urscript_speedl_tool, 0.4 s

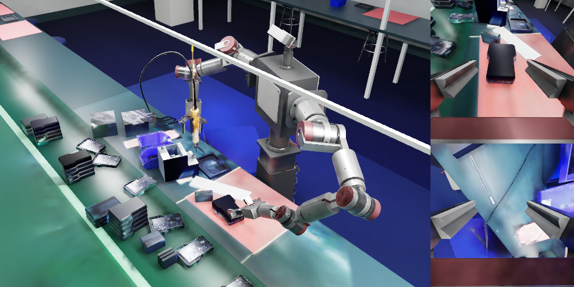R -129 1236 1906, -6 100 -8, -98 -7 -16, 82. L 96 1223 1301, -41 57 71, 85 -5 53, 83. Camera 1320, 0 56 83, 100 0 0

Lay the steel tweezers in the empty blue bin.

speedl(in_tool([0.074, -0.091, 0.133, 0.17, -0.12, -0.91]), a=5) # right
rq_move(2) # right
speedl(in_tool([0.000, 0.000, 0.000, 0.00, 0.00, 0.00]), a=5) # left
rq_move(1) # left
